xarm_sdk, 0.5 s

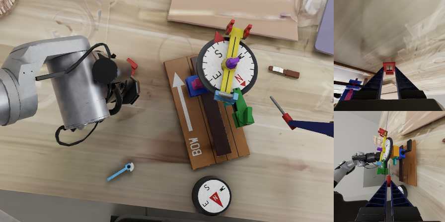R 251 -78 168, 15 93 -33, 16 -36 -92, 11. L 335 238 28, 26 -17 -95, 55 83 0, 33. Camera 126 220 847, 17 -10 -98, 9 -99 12
right.set_servo_cartesian([250.6, -77.8, 168.2, -109.9, -11.8, -5.0])
right.set_gripper_position(93)
left.set_servo_cartesian([335.0, 237.9, 28.3, 180.0, 18.3, 146.3])
left.set_gripper_position(270)

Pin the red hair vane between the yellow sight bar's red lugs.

right.set_servo_cartesian([315.7, -70.3, 191.3, -130.6, -40.2, 26.4])
right.set_gripper_position(0)
left.set_servo_cartesian([374.5, 198.9, 128.2, 160.5, 10.9, 105.7])
left.set_gripper_position(0)
